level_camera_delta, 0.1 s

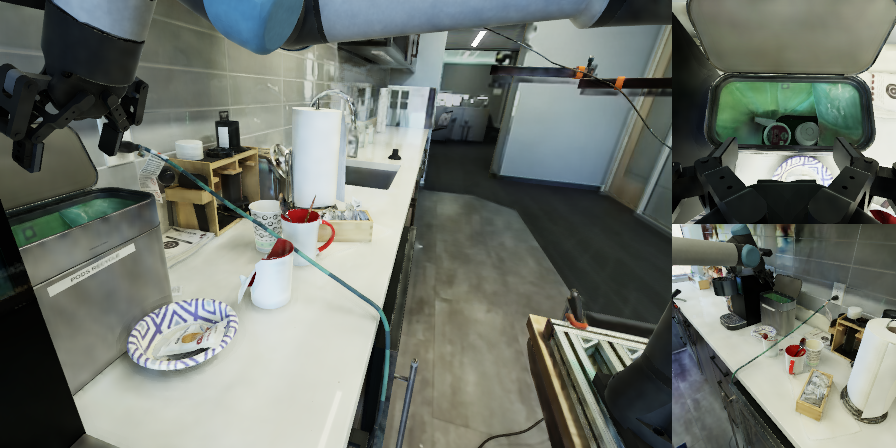R -297 87 373, -48 87 12, 25 0 97, 85. Camera 385, 2 39 92, 100 -5 0

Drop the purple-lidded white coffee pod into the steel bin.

done
